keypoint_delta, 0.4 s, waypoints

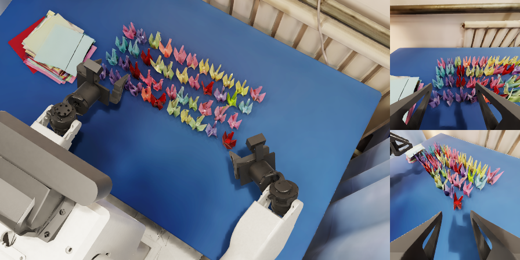R 126 1122 248, -40 62 68, 91 16 39, 56. L -235 1101 477, 48 37 79, 85 1 -52, 89. Camera 1233, 0 96 26, 100 0 0

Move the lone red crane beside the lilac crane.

R501489499494498497502499502 L500502499
